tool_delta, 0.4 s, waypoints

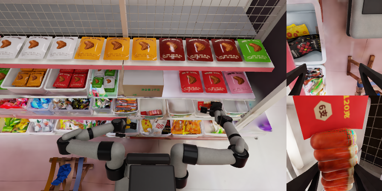R 515 1105 620, 3 64 77, 1 -77 64, 54. L -147 1192 457, 1 100 -2, -3 -2 -100, 90. Camera 1486, 0 84 54, 100 -1 0

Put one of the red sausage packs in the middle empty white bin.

R488497587520504500493 L500500500500500500499
